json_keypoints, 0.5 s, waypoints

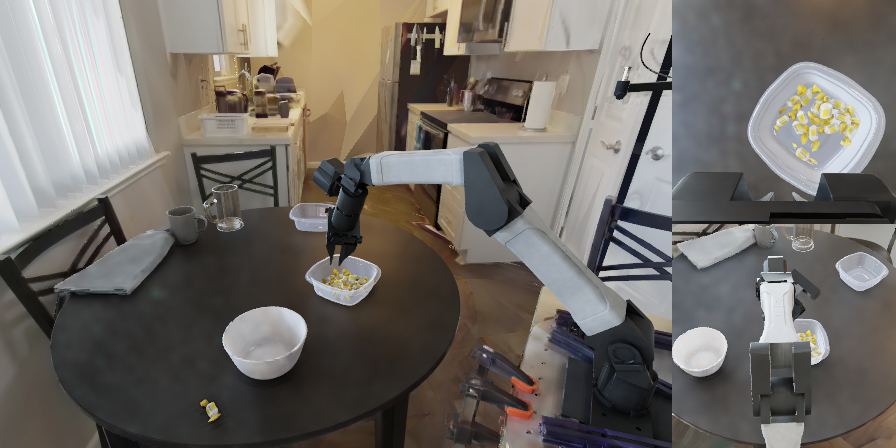R 556 -43 133, 39 -22 -89, -77 -61 -19, 18. Camera 134 573 560, 52 -75 -41, -83 -56 0
{"arm": {"points": [509.0, -17.5, 240.1, 570.9, -31.9, 136.6, 541.7, -54.9, 129.2]}}

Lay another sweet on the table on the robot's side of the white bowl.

{"arm": {"points": [516.5, -65.5, 207.6, 574.1, -80.3, 101.6, 542.2, -100.7, 94.2]}}
